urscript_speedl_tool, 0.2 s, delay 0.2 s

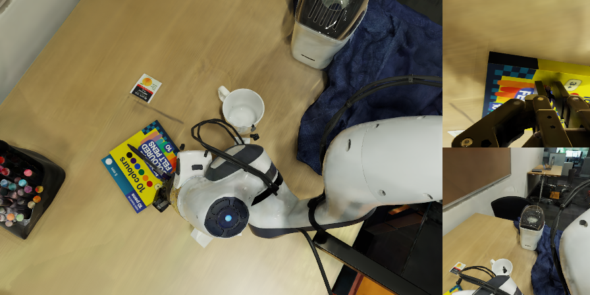R -122 948 195, -38 86 35, -67 0 -74, 15. Camera 980, 0 96 28, 100 0 0

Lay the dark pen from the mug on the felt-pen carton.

speedl(in_tool([0.000, 0.000, 0.000, 0.00, 0.00, 0.00]), a=5)
rq_move(244)
